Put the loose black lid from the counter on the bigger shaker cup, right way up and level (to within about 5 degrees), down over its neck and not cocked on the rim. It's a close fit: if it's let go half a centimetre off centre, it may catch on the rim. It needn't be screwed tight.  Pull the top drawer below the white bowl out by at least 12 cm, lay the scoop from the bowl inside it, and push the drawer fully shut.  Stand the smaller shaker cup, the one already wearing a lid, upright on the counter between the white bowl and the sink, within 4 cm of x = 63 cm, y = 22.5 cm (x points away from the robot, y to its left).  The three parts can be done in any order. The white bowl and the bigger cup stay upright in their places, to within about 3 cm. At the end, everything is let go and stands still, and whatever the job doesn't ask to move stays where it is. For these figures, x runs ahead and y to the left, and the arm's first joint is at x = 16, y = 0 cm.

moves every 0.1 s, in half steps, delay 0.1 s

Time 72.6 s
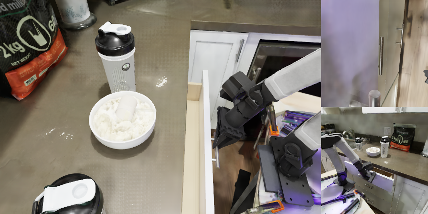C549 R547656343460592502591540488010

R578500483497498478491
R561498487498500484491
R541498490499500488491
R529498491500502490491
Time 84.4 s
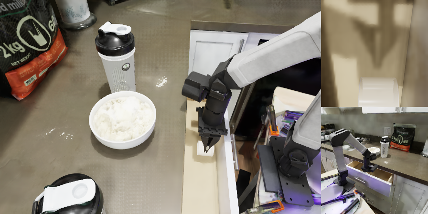C549 R536650337495600496599505488002

R494510508506502500498
R494502508506502500498
R495500505506502500498
R497500505506500499498
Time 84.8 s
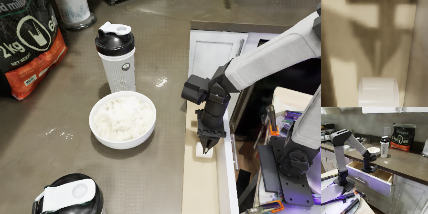C549 R535652337494600497599505488002

R499500504506500499498
hold
hold
hold
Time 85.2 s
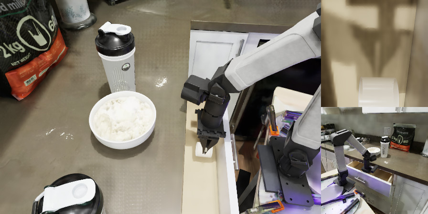C549 R535653337495600498599505487002

hold
hold
hold
hold
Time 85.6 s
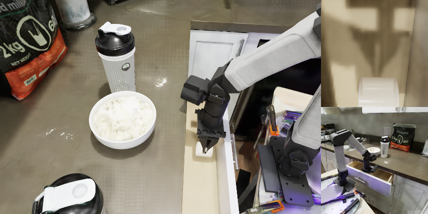C549 R536653338495600499599505487002

R498498500500500500514
R498498500500500500514
R498498500500500500514
hold
hold
